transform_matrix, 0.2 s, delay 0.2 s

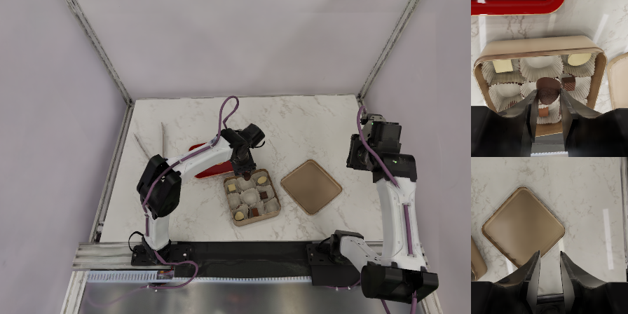R 247 -339 250, 66 -9 -75, -13 -99 0, 23. L 277 2 111, 27 -8 -96, 25 -96 15, 25. Camera -164 13 974, 51 3 -86, 0 -100 -3
right matrix: 0.739 -0.132 0.660 0.247 -0.098 -0.991 -0.089 -0.339 0.666 0.001 -0.746 0.250; gripper: 0.023
left matrix: 0.928 0.253 0.274 0.277 0.284 -0.955 -0.080 0.002 0.241 0.152 -0.958 0.111; gripper: 0.025

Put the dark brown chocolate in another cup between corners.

right matrix: 0.738 -0.132 0.662 0.247 -0.097 -0.991 -0.089 -0.339 0.668 0.002 -0.744 0.251
left matrix: 0.944 0.260 0.202 0.279 0.266 -0.964 0.000 0.001 0.195 0.054 -0.979 0.063; gripper: 0.018
